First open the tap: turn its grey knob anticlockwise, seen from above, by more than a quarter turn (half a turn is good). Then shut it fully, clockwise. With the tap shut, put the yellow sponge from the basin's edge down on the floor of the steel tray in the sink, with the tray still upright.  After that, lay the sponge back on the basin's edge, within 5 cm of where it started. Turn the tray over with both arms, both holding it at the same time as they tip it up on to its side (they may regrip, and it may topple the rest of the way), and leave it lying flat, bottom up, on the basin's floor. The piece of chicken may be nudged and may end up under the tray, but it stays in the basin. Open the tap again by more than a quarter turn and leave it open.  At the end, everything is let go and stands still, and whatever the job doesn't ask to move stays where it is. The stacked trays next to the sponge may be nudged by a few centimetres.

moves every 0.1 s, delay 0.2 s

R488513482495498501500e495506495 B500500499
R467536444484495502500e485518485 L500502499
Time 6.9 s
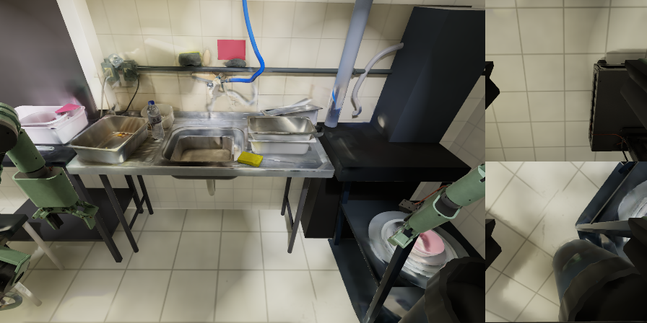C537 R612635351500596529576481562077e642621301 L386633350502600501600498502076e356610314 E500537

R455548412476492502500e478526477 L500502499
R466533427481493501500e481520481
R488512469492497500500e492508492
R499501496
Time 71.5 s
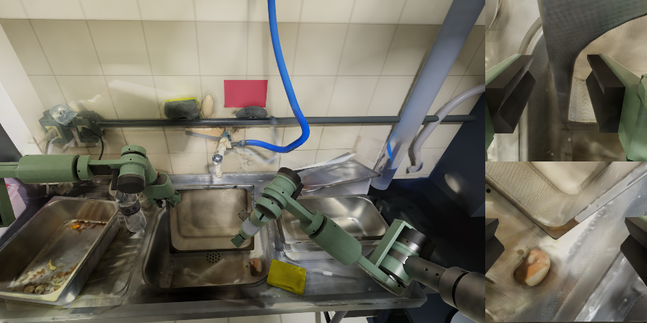C537 R508672372494589546567470568074e581628312 L433665396498593537600499507036e362582336 E500537

R501508494496498498500e496499500
hold
hold
hold
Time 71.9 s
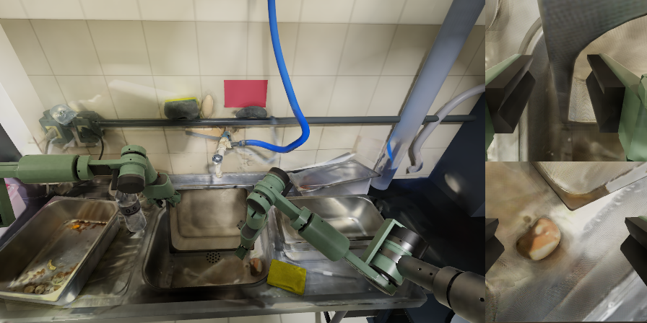C537 R510681368500594534559473576074e577627312 L433665396498593537600499507036e362582336 E500537

hold
R501506500498498498500e498499501
R503520498493493495500e494496502
R506534495487487492500e491494503
R508541491484484491500e488491504
R508540488483484493500e488491504
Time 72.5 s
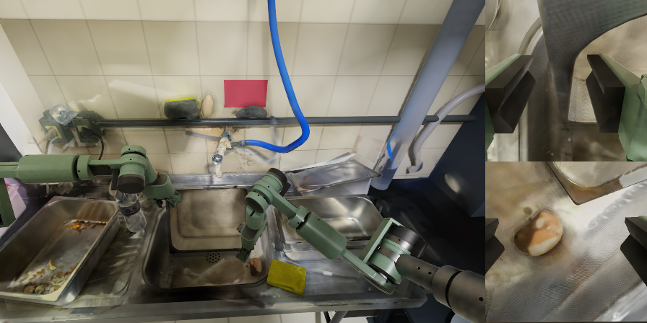C537 R512689367504597524547477585074e575625312 L433665396498593537600499507036e362582336 E500537

R508533487485487495500e489492503
R506521490491493497500e494495502
R502507496497498500500e498499501
hold
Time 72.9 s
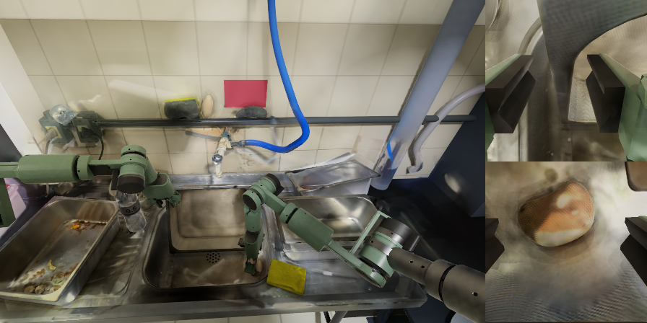C537 R515703362509600504529493596074e571623314 L433665396498593537600499507036e362582336 E500537

hold
hold
hold
R500506501
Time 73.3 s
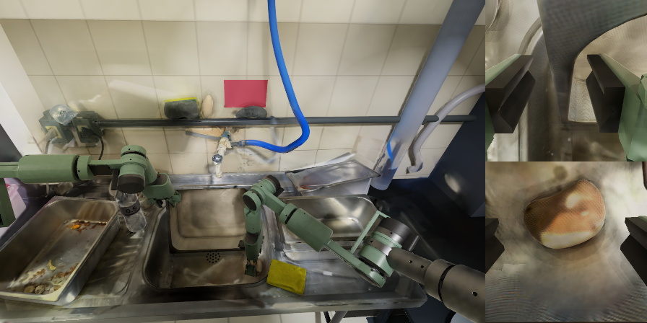C537 R515704361509600504528494596074e570622313 L433665396498593537600499507036e362582336 E500537

R501512502
R500513502
R500514501
R500514501
R501513501
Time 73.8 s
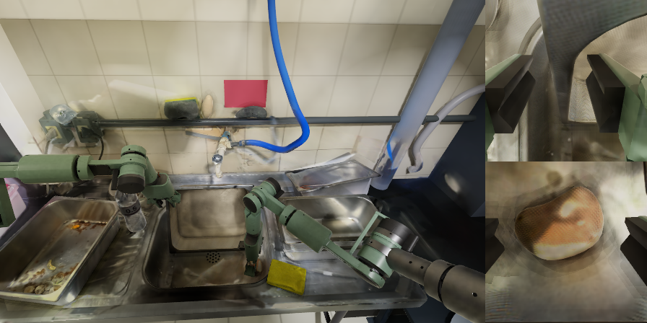C537 R515708363508600504529494596074e570622313 L433665396498593537600499507036e362582336 E500537

R500511501499500499500
R500505501499500499485
R499498500500500500485
R495498498501500500488
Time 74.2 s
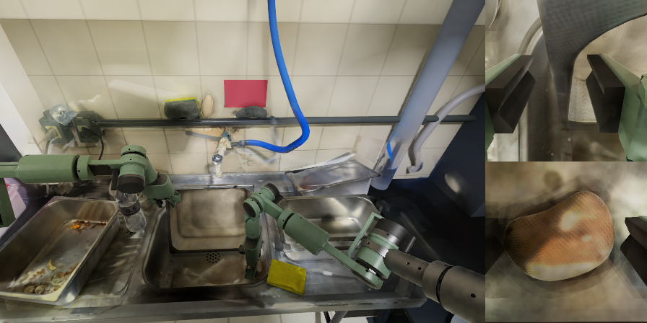C537 R515713363508600503528495596073e568622312 L433665396498593537600499507036e362582336 E500537

R489499495
R487498495
R486498495
R486498496
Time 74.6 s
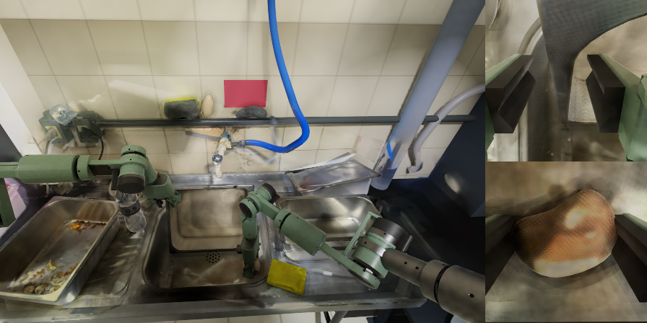C537 R511712362509600504528493596060e565621312 L433665396498593537600499507036e362582336 E500537

R486498495
R492499497
R491500498
R488500498
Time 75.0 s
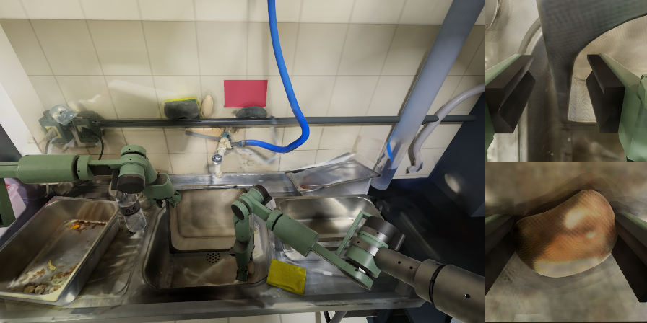C537 R507712360509600504528494596060e561619311 L433665396498593537600499507036e362582336 E500537

R485500498
R486500497
R485500497
R486501497
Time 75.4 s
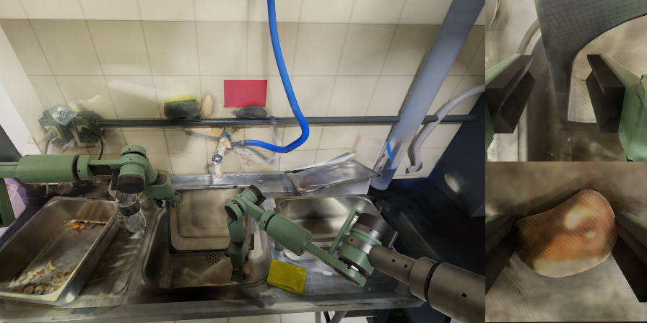C537 R502712359509599504528493596060e557617311 L433665396498593537600499507036e362582336 E500537

R492499499500500501515
R497497500500500501515
R499492499499500500512
R500487500
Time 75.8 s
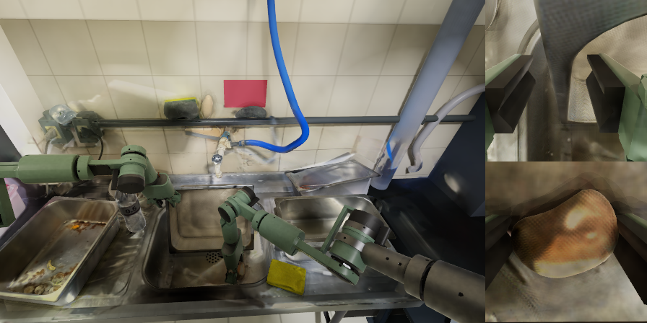C537 R498712358509600504527494596070e553614311 L433665396498593537600499507036e362582336 E500537

R500486500
R500486500
R500491500
R500491500500504500464
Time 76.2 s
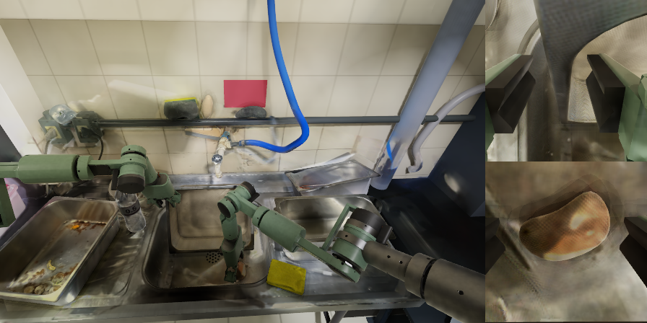C537 R498707358509600503527494596073e553614312 L433665396498593537600499507036e362582336 E500537

R500487500500507500464
R500486501500507500472
R500485501501508500492e498499498
R500489500501507500506e498500497
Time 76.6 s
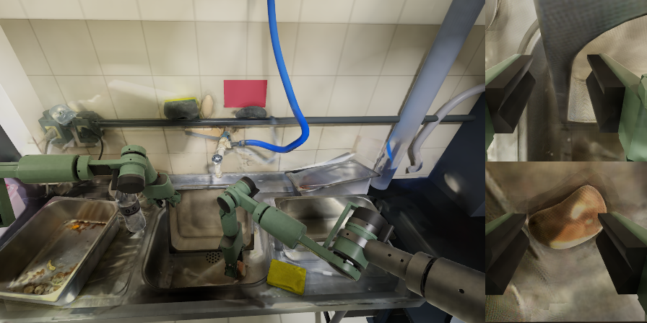C537 R498703358509600502534495594039e554613312 L433665396498593537600499507036e362582336 E500537

R500495500
hold
hold
hold
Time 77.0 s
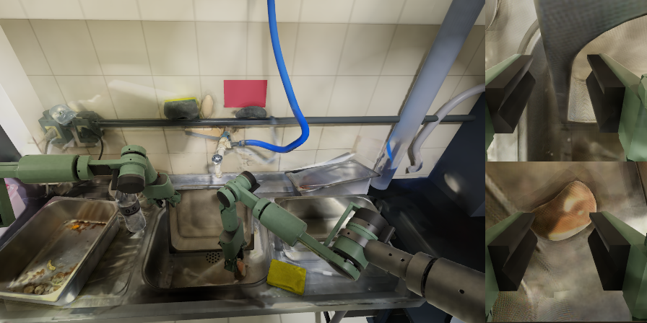C537 R498699358509600503541494591036e554613312 L433665396498593537600499507036e362582336 E500537

R500498502500501500500e500499501
R500493508502507502500e502500501
R500485515505514503500e506503502
R501478523507519505500e508503503
R504473528509524506500e511504504
R509468533510528507500e513504504
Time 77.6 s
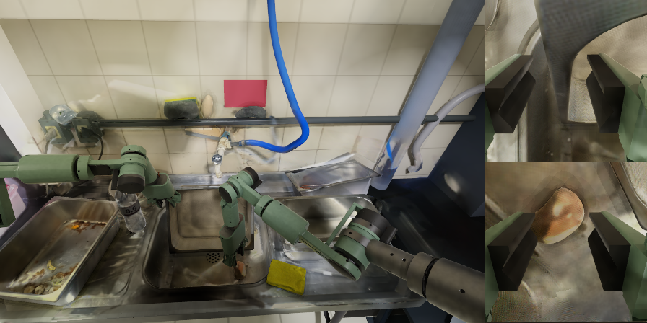C537 R498693364505600508558491581036e556614313 L433665396498593537600499507036e362582336 E500537

R512465535510529509500e514505504
R518463537510531510500e515505504
R521464534510530509500e513505503
R522466531509528509500e512504503
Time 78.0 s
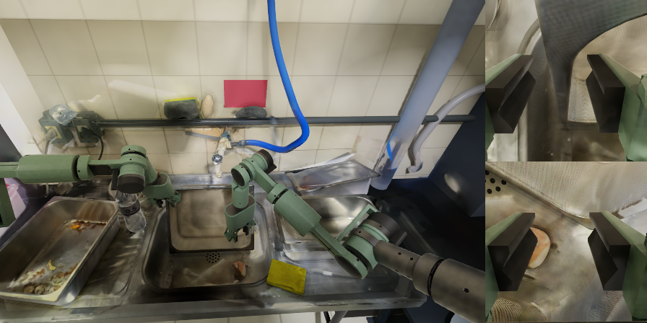C537 R503678378499598521589491545036e561616314 L433665396498593537600499507036e362582336 E500537

R522471526508524509500e511504502
R518479519506518506500e509503501
R512488511503510503500e505501501
R505495505501504501500e502500501
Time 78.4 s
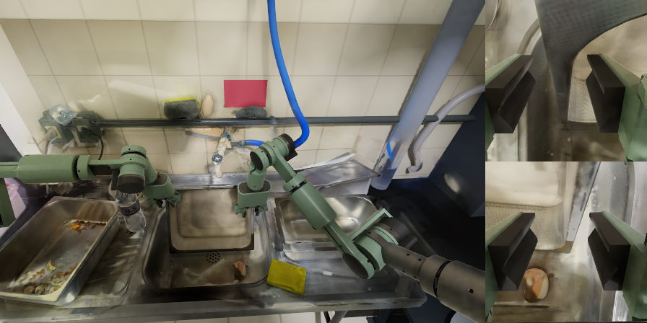C537 R511666389498594533600499509036e565617315 L433665396498593537600499507036e362582336 E500537

R501498501
hold
hold
hold
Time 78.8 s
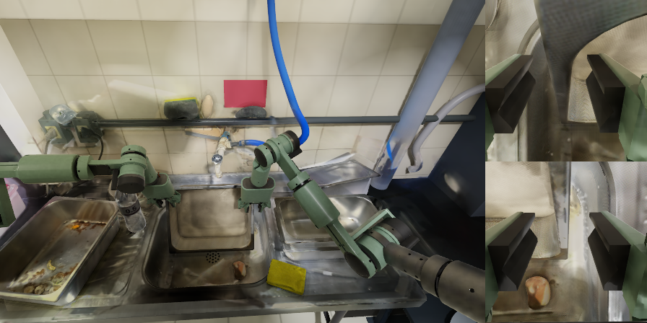C537 R512665390498594534600500506036e566617316 L433665396498593537600499507036e362582336 E500537

R500501506 L501500500
R499502512500499501500 L501500501500501501500
R499501514 L501499501
R500501514 L502499500499500500500
R499501514501500500500 L501500500
R499500512
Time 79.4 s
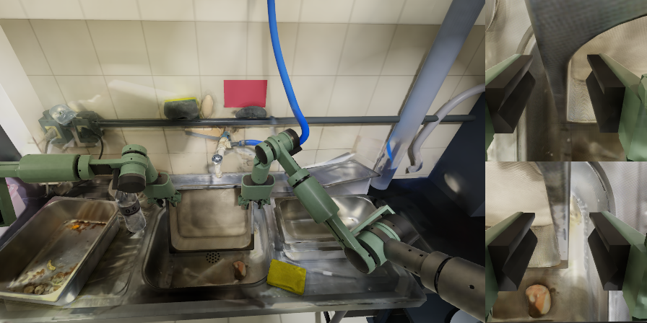C537 R512665396497594534600501506036e566615318 L434664396498593537600500506036e363582336 E500537

R500500505501499500463 L500500501499501501463
R500500501500499500463 L500500501499501501463
R500500500500500500475 L501499500500500500475
R500499500500500500487 L500500500500500500485
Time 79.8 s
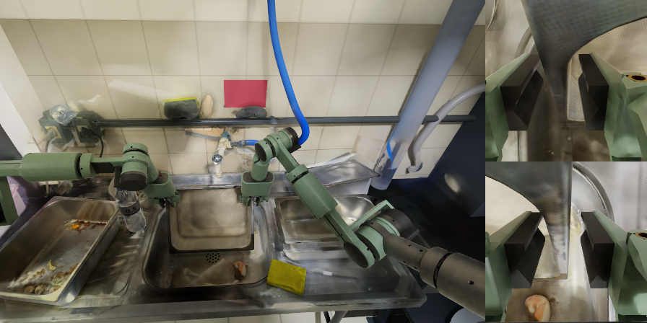C537 R511666399496594535600501508014e566613319 L434664396498593536600500505015e363582336 E500537

R500500501500501500487 L499500500500500500485
R501500500500501500487 L500500500500500500485
R499494499503500500490 L499495499503500500490
R498490497506500501490 L498490496506500500490
R499492492511501501490 L498492492510500501490
R501496489515501501490 L500494490515500501490
